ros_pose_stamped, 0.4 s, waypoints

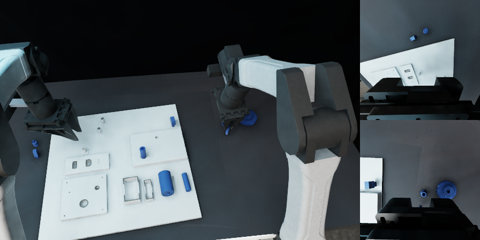R 404 -219 39, 31 3 -95, 7 -100 0, 10. L 399 195 94, -2 -10 -100, 98 -21 0, 27. Camera -115 0 707, 64 -10 -76, -15 -99 0
right_pose: {position: {x: 0.4041, y: -0.2186, z: 0.0393}, orientation: {x: -0.987, y: -0.034, z: -0.160, w: 0.008}}
right_gripper: {position: 0.0098}
left_pose: {position: {x: 0.3987, y: 0.1954, z: 0.0943}, orientation: {x: 0.778, y: 0.626, z: -0.038, w: 0.031}}
left_gripper: {position: 0.0266}

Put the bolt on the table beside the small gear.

right_pose: {position: {x: 0.3965, y: -0.2246, z: 0.0299}, orientation: {x: -0.988, y: -0.030, z: -0.149, w: 0.004}}
right_gripper: {position: 0.0000}
left_pose: {position: {x: 0.3986, y: 0.1954, z: 0.0943}, orientation: {x: 0.778, y: 0.626, z: -0.038, w: 0.031}}
